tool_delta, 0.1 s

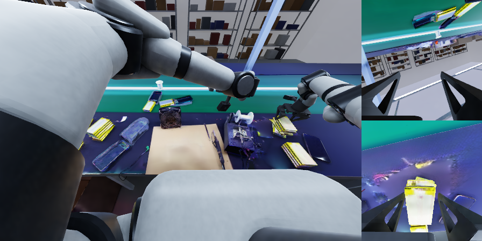R 613 426 424, 2 99 10, 98 1 -21, 76. L 168 223 461, -31 35 88, -94 -24 -23, 89. Base. Camera 494, 0 72 70, 100 0 0

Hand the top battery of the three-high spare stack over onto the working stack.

R502497502500500499460 L500500500 B500500500
